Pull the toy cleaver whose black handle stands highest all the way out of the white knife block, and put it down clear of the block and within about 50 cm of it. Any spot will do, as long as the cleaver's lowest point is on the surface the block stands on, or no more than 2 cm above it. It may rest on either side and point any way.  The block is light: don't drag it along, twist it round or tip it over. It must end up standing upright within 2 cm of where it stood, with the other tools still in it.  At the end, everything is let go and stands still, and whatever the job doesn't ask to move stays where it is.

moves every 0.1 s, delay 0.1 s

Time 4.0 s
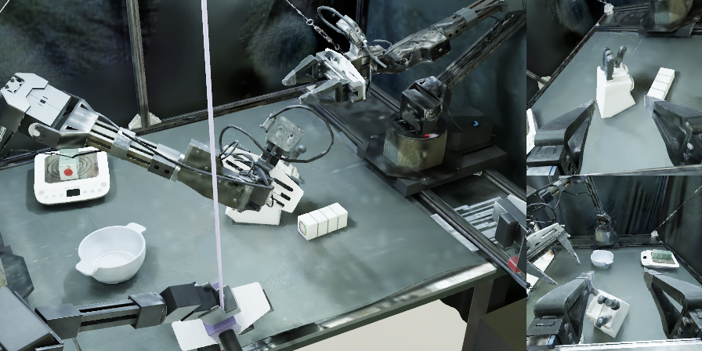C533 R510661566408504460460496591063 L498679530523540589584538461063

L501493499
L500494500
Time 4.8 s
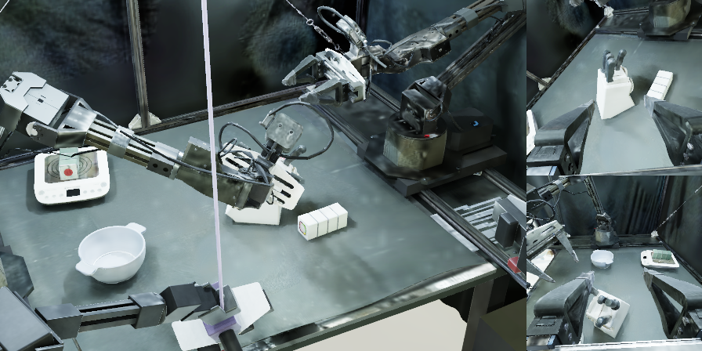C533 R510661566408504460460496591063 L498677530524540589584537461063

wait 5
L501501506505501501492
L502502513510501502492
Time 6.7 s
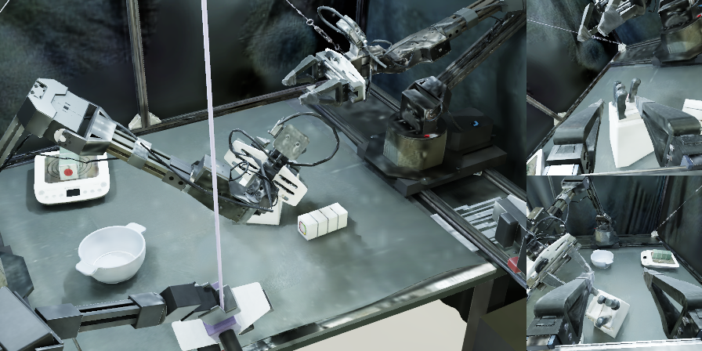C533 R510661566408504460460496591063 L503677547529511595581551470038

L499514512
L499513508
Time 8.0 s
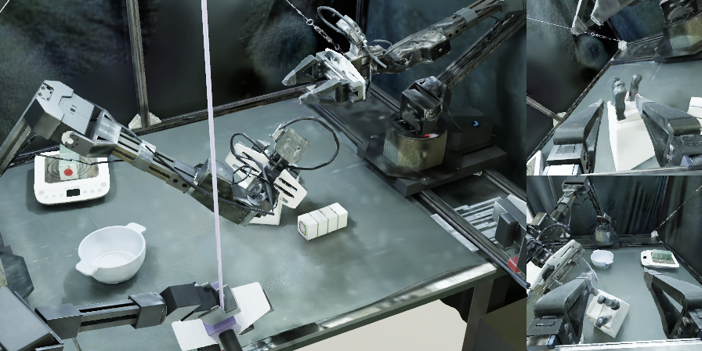C533 R510661566408504460460496591063 L503681549528511595580552470038

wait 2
L500500499500500500468
L499500500500500500468
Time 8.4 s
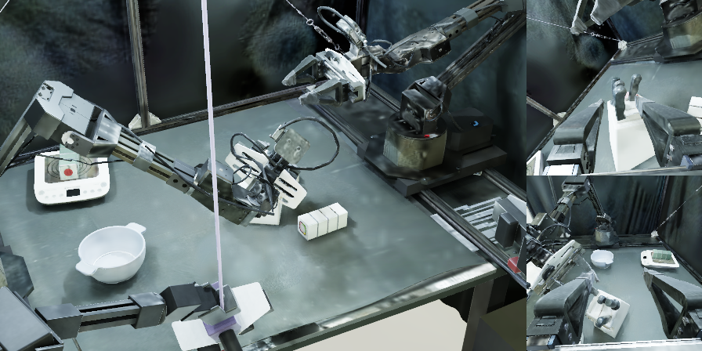C533 R510661566408504460460496591063 L503681549528511595580552470025

L499500500500500500481
L500499500500500500492
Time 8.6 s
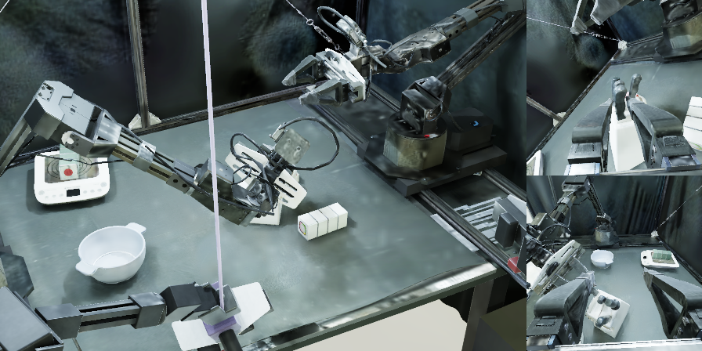C533 R510661566408504460460496591063 L503681549528511595580552470014

L500500499500500500492
L500499500500500500492
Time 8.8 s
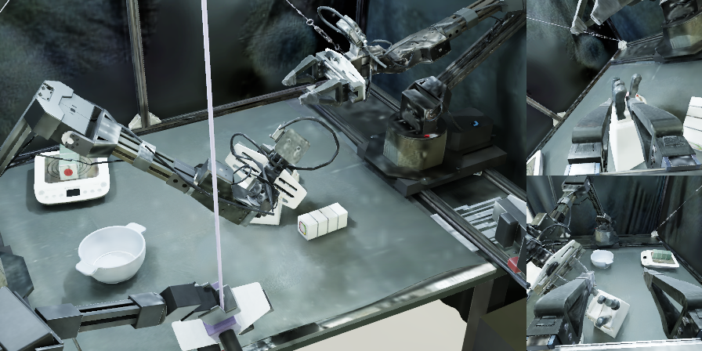C533 R510661566408504460460496591063 L502681549528511595580552470014

L504493499
L509485498
L516473497
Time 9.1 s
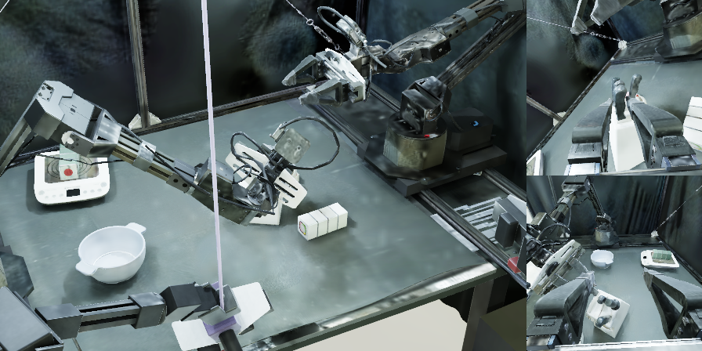C533 R510661566408504460460496591063 L503679549528512595580552470014

L522464495
L526456494
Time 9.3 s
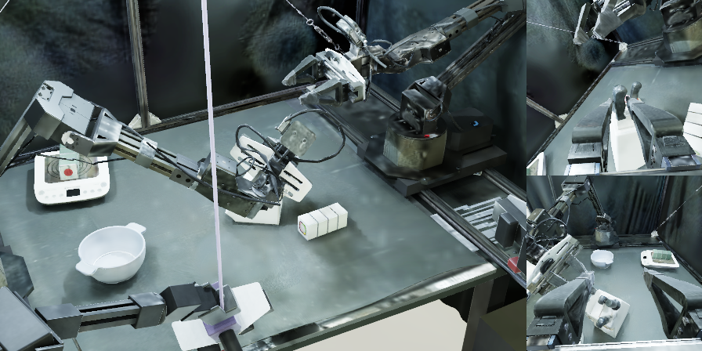C533 R510661566408504460460496591063 L506674550528512595580552470014

L528454493
L528456492
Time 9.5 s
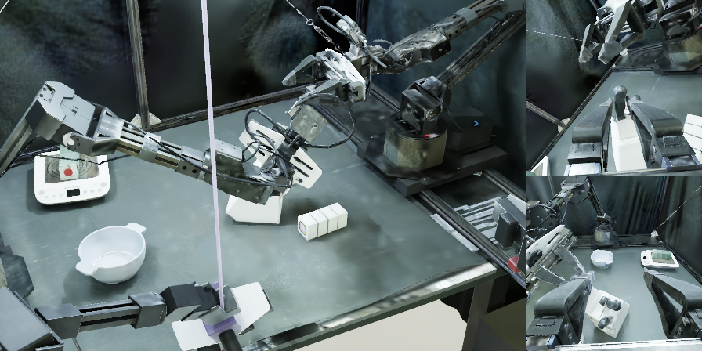C533 R510661566408504460460496591063 L511666549527512595580553471014

L526458492
L517473495
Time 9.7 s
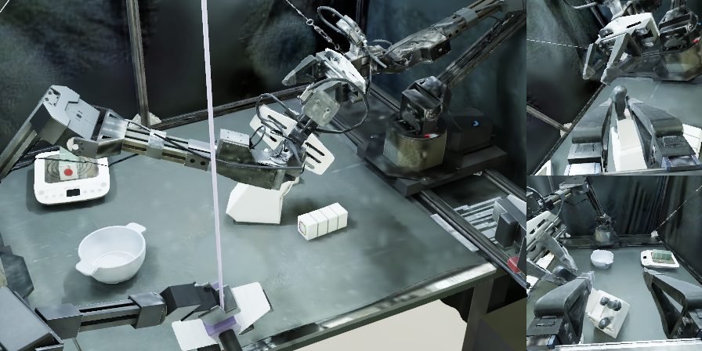C533 R510661566408504460460496591063 L515659548527512595580553471014

L508486496
L504495497
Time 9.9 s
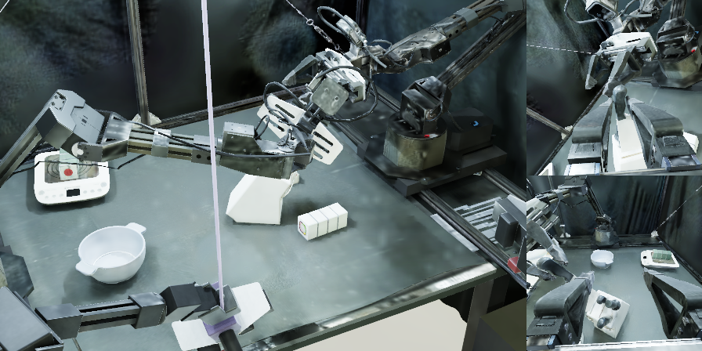C533 R510661566408504460460496591063 L517656548527511596580552471014

L503497498
L503496497
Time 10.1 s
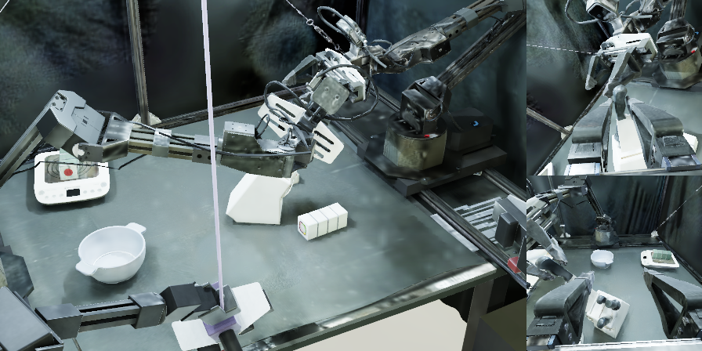C533 R510661566408504460460496591063 L517656548527512596580552471014

L502496497
L502497497
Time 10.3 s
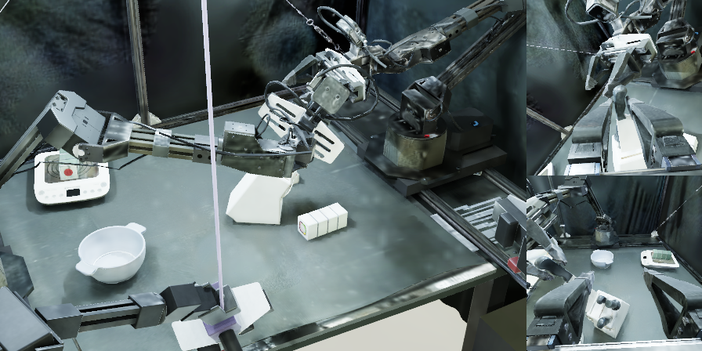C533 R510661566408504460460496591063 L517656548527512596580552471014

L502497498
L501498499
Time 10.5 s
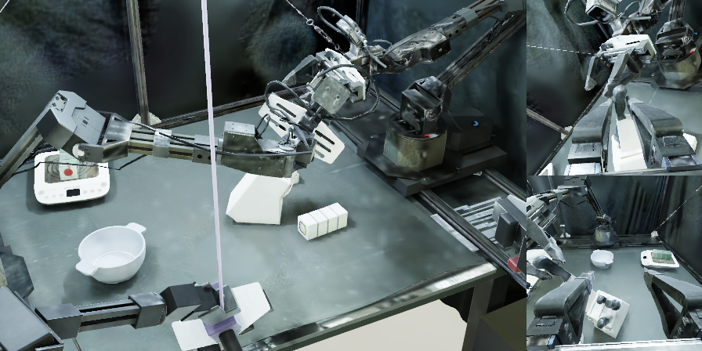C533 R510661566408504460460496591063 L517656547528511595580552470014

hold
hold
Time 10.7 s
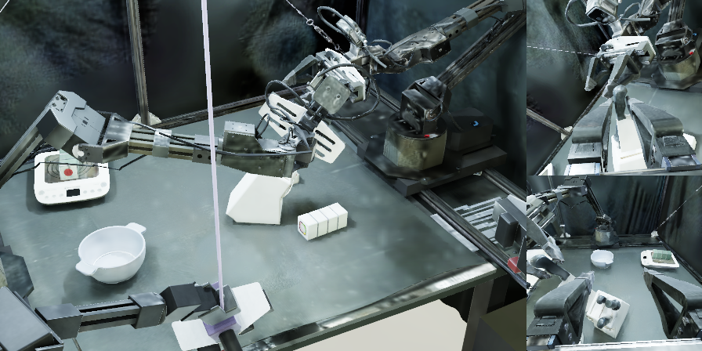C533 R510661566408504460460496591063 L517655547528511595580552470014

hold
L497499492495501501490
L494498484489502502490
L486497481483502503490
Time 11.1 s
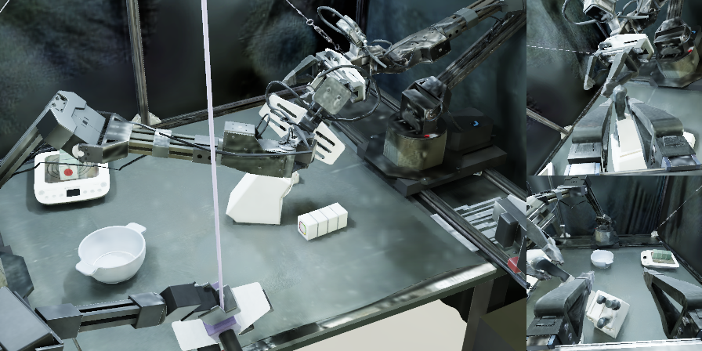C533 R510661566408504460460496591063 L517658546528517594579552467014

L478493483479501503490
L471497492478500505490
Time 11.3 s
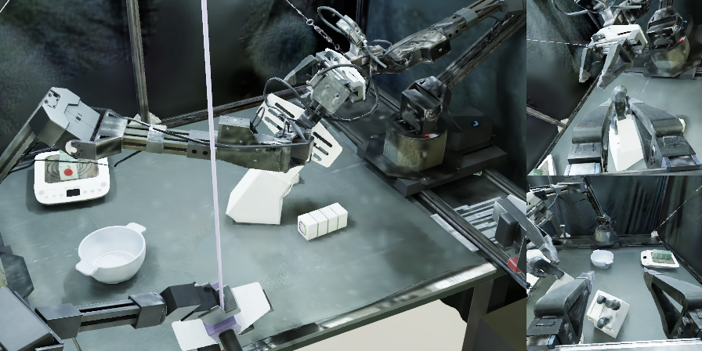C533 R510661566408504460460496591063 L515657542529528591577550460014

L467502498478499506490
L462506506478497506490
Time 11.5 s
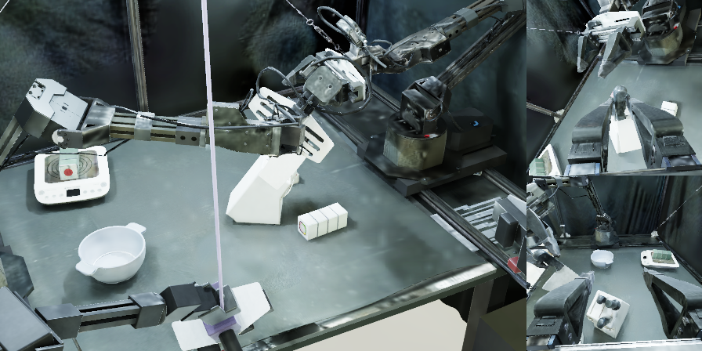C533 R510661566408504460460496591063 L511658540528541587574548453014

L459510513477496507490
L457514518478495506490
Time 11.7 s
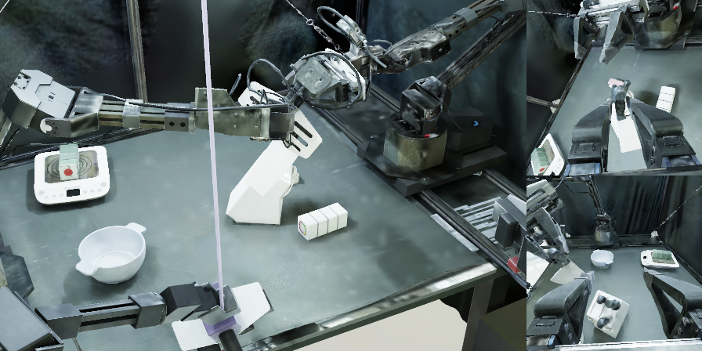C533 R510661566408504460460496591063 L505660542525554581572545448014

L458514519479495505490
L468511514485496503490
